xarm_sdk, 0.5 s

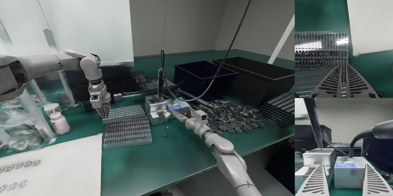R 519 -204 128, 95 31 -9, 31 -95 0, 119. L 432 281 147, 5 1 -100, -15 99 0, 8. Base. Camera -114 24 640, 84 0 -55, 0 -100 0
right.set_servo_cartesian([518.6, -203.9, 127.6, 178.4, -84.9, 19.8])
right.set_gripper_position(840)
left.set_servo_cartesian([432.2, 280.6, 147.0, 179.9, 3.1, -171.4])
left.set_gripper_position(56)
base.move(0.0, 0.0, 0.0)

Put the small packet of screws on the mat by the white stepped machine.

right.set_servo_cartesian([546.9, -190.6, 117.4, 180.9, -85.9, 17.4])
right.set_gripper_position(525)
left.set_servo_cartesian([432.1, 280.5, 147.0, 179.9, 3.1, -171.5])
left.set_gripper_position(66)
